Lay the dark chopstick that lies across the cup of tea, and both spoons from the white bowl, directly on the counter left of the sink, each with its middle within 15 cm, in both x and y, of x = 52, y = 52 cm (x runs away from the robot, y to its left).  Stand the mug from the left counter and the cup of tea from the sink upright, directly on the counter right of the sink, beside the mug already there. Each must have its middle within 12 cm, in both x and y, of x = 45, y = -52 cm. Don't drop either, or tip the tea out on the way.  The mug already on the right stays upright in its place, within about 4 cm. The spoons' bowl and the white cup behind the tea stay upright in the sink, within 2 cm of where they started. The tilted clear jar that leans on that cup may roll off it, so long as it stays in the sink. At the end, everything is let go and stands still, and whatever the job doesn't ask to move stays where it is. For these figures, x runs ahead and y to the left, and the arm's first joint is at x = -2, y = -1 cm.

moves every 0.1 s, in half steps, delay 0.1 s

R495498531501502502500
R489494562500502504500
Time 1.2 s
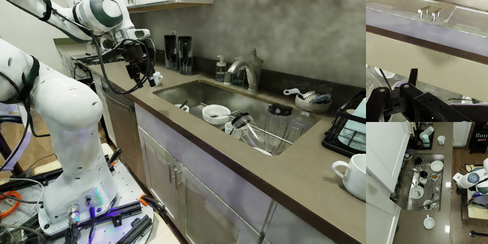C530 R464562425531595492431528566088e394470327

R480490610502506508491
R477488649501508511491
R475490675502510515487
R477492690501510518495
R478492696501512518490
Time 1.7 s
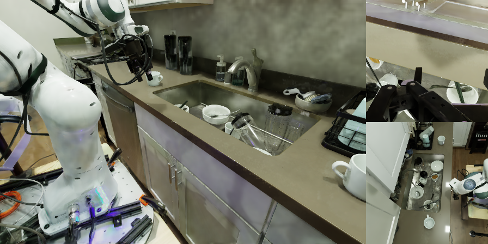C530 R458559447528596494431524568073e403464341

R480492695500512516494
R479490694498512517489
R477488690498512517494
R479486689498512517490
R479484689498512517495
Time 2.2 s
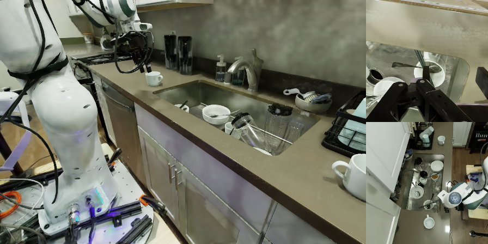C530 R453556480520598495432517571061e425462368

R479486689497514520490
R475486691497514520494
R474490692497514518489
R474490692498514517494
R476514677497514515491
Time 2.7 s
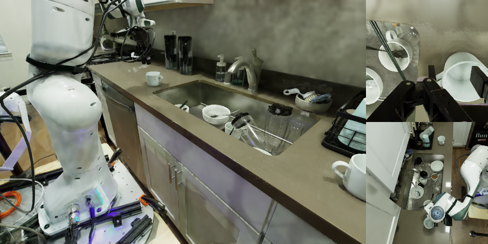C530 R447553513511599496434510575044e444476395

R483536664497512515495
R493558617497510511500
R501570578499510505500
R509548541498508501500
R513518518497506499500
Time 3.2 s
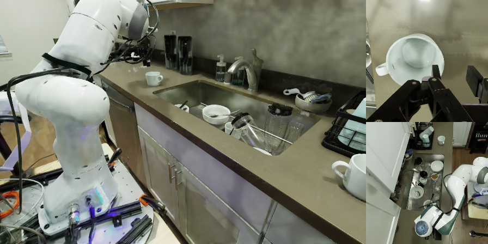C530 R443564533503600494436506577039e446495416

R510494510
R509484504
R507486501
R508490498
R506496499
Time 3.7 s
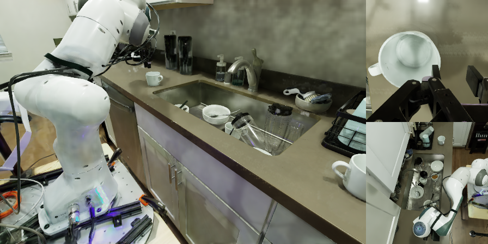C530 R444564534503600495437506578039e445499418

R506500499
hold
hold
hold
hold
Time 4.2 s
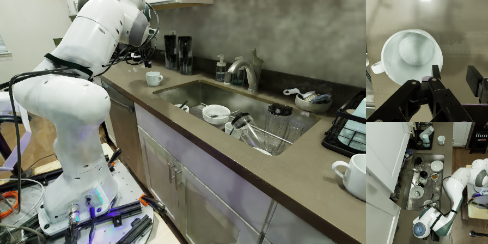C530 R445564534504600494438507578039e445499418

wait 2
R504512486
R509526472
R509546472
R509558476
R503554482
R498548485
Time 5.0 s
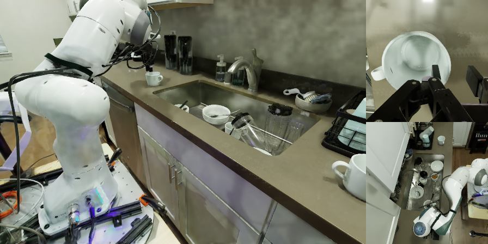C530 R446572532504600492438509578039e447499418

R498532488
R499522489
R501512493506500499460
R503508494506500499460
R503504494506500499463
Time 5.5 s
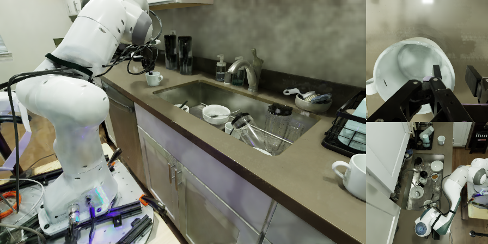C530 R446577532504600492438508578027e448499417

R504500491504500500473
R504498491503500498483
R503496494504500500492
R502486492504498500492
R501474493504498500492
